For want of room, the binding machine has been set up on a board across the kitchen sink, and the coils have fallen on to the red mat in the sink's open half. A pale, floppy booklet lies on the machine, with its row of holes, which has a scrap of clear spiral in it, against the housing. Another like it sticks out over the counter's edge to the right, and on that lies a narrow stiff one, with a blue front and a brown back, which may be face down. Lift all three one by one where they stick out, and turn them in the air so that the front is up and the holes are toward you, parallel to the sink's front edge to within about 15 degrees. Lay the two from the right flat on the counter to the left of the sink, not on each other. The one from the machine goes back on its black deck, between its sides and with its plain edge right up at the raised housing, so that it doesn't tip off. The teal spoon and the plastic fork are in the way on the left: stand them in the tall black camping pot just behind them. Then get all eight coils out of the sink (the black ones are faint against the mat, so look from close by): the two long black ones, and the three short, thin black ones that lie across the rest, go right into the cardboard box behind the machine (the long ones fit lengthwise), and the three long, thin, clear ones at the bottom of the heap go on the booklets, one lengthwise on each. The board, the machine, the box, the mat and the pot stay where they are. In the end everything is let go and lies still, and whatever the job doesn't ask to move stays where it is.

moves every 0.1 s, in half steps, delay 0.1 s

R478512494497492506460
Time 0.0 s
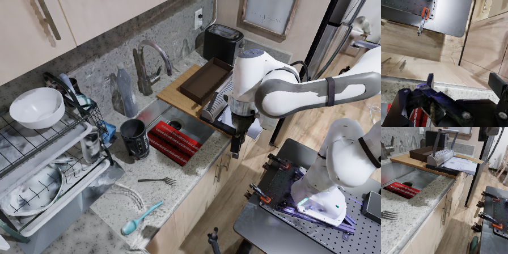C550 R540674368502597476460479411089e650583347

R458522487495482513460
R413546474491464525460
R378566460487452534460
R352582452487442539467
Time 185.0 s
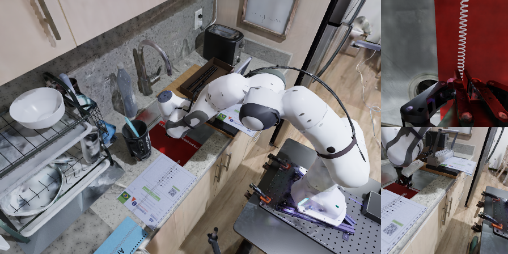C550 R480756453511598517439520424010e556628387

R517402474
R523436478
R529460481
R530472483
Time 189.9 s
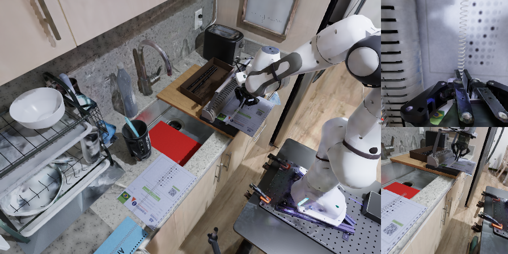C550 R564715465485598510579518442010e619580377

R498504510503496503514
R495500507501496504505
R496500504
R496500504
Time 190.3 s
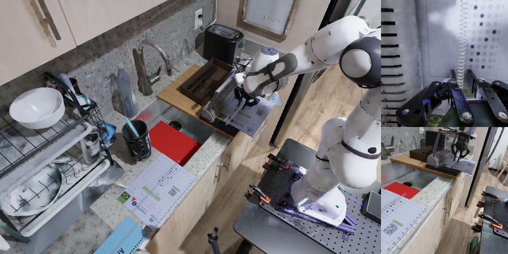C550 R564716466486598511579518442024e616581378

R497500503
hold
hold
hold
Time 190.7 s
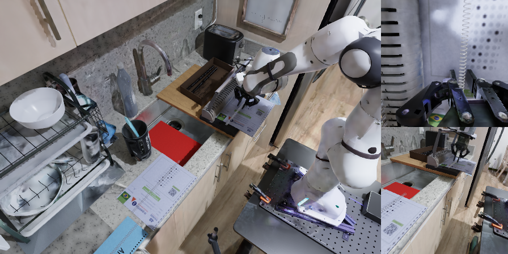C550 R563716466484598511580519443024e616581378

hold
R504482499
R507462496
R513430485
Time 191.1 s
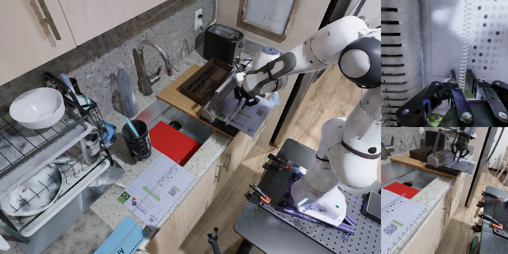C550 R564715467485598512580519444024e617581377

R518402470
R526382449496504504500
R532370435495504507500
R535376429498506507500
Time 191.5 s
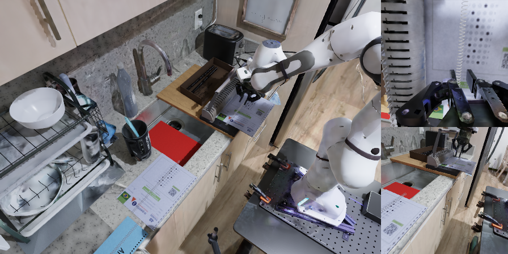C550 R565706465487599511582517445024e630580375

R537388425500506506500
R535416435501504504500
R532438446
R527462461
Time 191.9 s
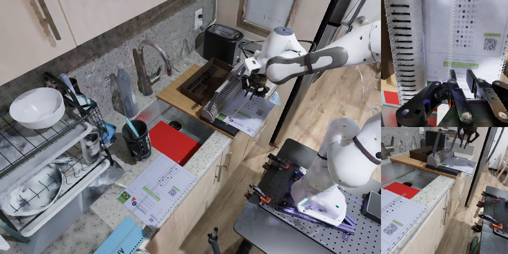C550 R568691457483598509581519445024e648582367

R524480475503506497500
R520490484504506496500
R520494489505506493500
R522494491505506493500
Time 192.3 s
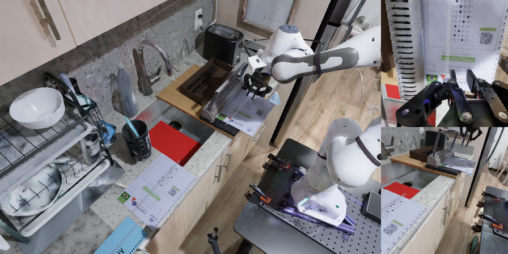C550 R568688455481598509581521445024e654583364

R520492492505506493500
R519492494504506496500
R513494493
R507496496
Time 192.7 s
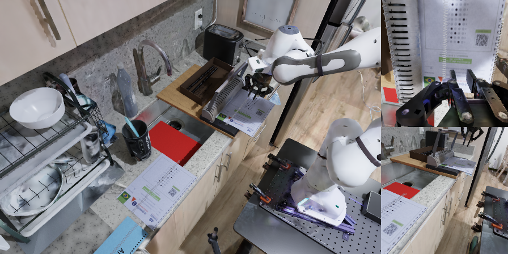C550 R570688454484598511580519443024e655583363

R503498497
hold
hold
hold
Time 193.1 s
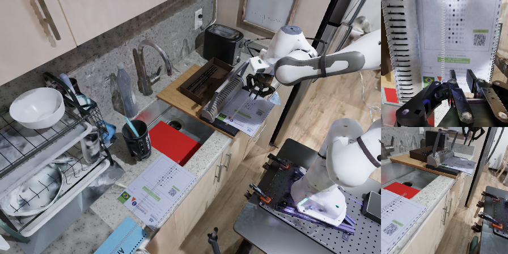C550 R571687453484598512580520443024e656584361

hold
hold
hold
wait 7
R497498503
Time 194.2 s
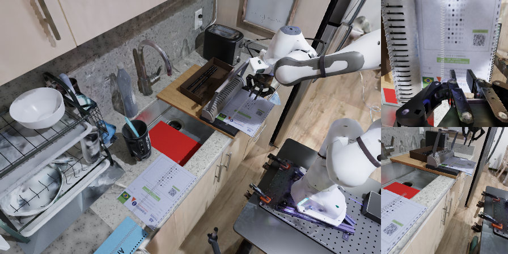C550 R571687453484598512580519443024e656584361

R497498503
R497498503
R497498503
R497498503
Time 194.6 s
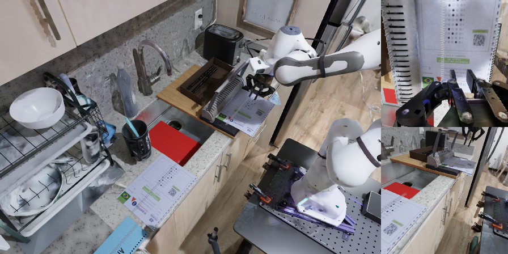C550 R571687453485598512580519443024e656584361

hold
